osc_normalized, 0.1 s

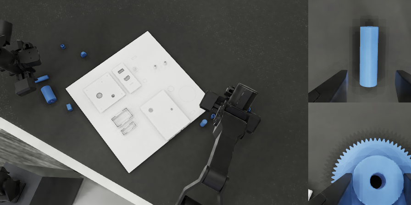R 501 -333 38, 52 -8 -85, -16 -99 0, 30. L 376 347 54, 12 -13 -98, -75 -66 0, 30. Camera 185 -180 897, 27 11 -96, 34 -94 -1

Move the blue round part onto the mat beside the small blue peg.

[-0.003, 0.000, -0.020, 0.000, 0.000, 0.000, 0.46, 0.000, 0.000, 0.000, 0.000, 0.000, 0.000, 0.29]
